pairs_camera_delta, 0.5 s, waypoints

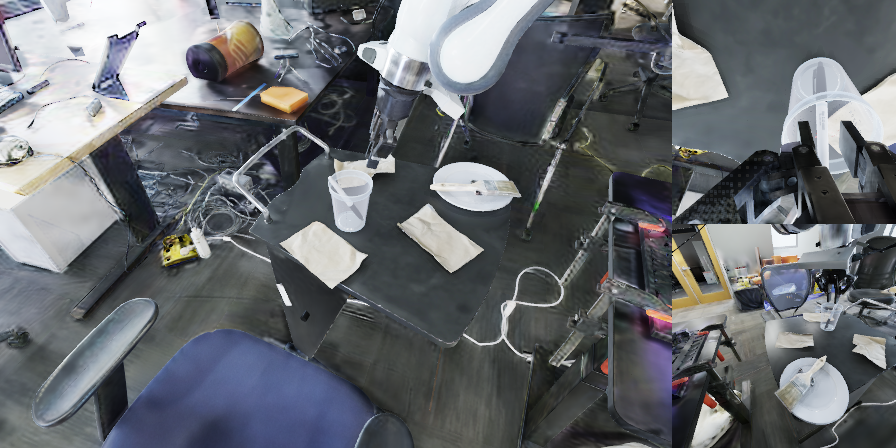R 73 -132 755, -23 68 70, 0 72 -70, 25. Camera 591, -2 -72 -69

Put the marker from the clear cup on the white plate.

position x=-38 y=+10 z=-4 rotation rx=-2.1 ry=+0.1 rz=+0.4 grip=+1
